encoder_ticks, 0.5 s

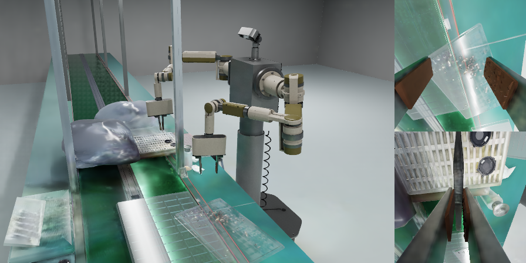R joints -1 59 -95 -87 -87 -20, 479 -212 241, -4 7 -100, -99 10 5, 9. L joints 6 35 -118 -84 87 42, 401 341 208, 0 0 -100, -97 25 -1, 66. Camera 944 1678 924, -32 -88 -34, -94 34 0
2040,2724,970,1061,1055,1819,9,2116,2447,709,1088,3036,2524,66

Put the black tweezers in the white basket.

1921,2684,1085,927,1102,1833,0,2116,2446,709,1088,3036,2524,66
